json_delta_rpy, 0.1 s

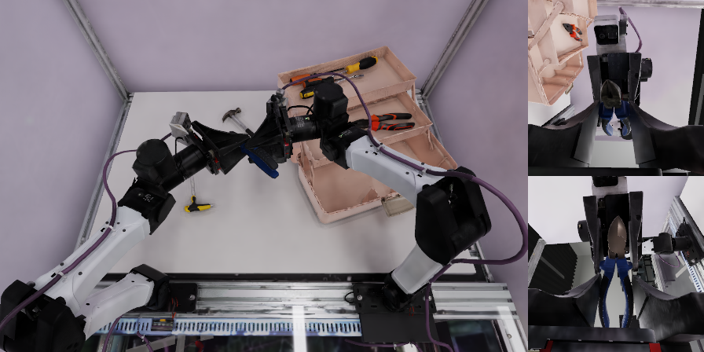R 253 51 328, -17 98 -4, -5 -5 -100, 45. L 272 72 327, 65 -76 0, 1 0 100, 42. Camera -126 11 858, 51 2 -86, 1 -100 -2

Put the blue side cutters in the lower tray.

{"right": {"position": {"x": 1.9, "y": 0.2, "z": 0.0}, "rotation": {"roll": 0.0, "pitch": 0.4, "yaw": -0.5}, "grip": 0.00}, "left": {"position": {"x": -0.7, "y": -0.5, "z": -0.4}, "grip": 0.00}}
